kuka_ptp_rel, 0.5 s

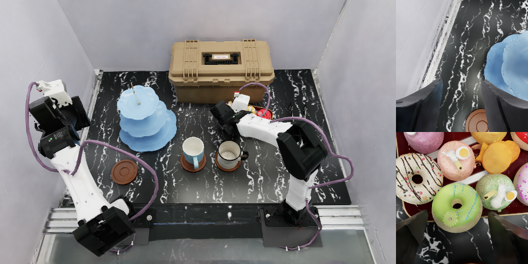R joints 40 106 69 -27 40 50, 369 -117 62, 67 -28 -69, -36 -93 2, 76. L joints 34 60 67 -38 14 8, 277 443 286, 84 26 -48, 30 -95 1, 49. Camera -184 20 947, 51 2 -86, -1 -100 -3

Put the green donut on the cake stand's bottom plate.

R: PTP_REL {A1 0.04, A2 1.08, A3 -1.35, A4 2.39, A5 0.03, A6 0.05}
R: GRIP(76.9)
L: GRIP(50.1)
